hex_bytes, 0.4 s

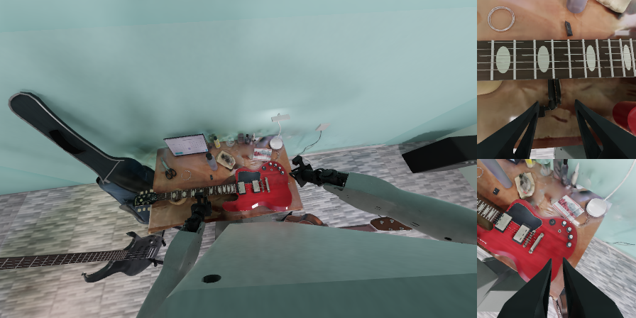R 295 680 209, -34 85 40, 77 1 64, 18. L -194 852 66, -4 87 50, 100 -1 9, 57. Base. Head 0 66. Camera 919, 1 92 39, 100 -1 0

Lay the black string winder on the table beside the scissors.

800800800800800800CCA7A673F9B880680981B5B0800800800800800
